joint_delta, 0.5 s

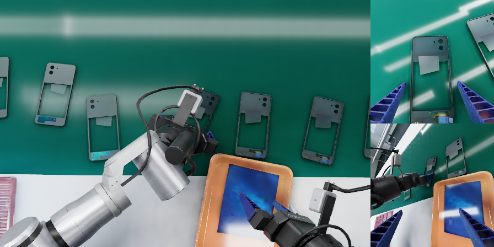R joints 32 -29 5 -143 -47 43 -63, 279 -149 140, 72 45 -53, -5 -72 -69, 103. L joints -41 16 -45 -80 13 59 56, 474 -10 11, 55 -25 -79, -41 -91 0, 94. Camera 138 0 1107, 30 0 -95, 1 -100 0

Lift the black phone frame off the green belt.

L485512469511509485469499
